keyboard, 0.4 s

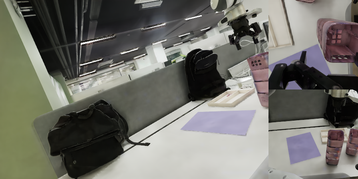R 653 60 750, 2 100 -5, 24 -5 -97, 83. Camera 399, -3 7 100, 93 36 0

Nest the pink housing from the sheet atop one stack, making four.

esc
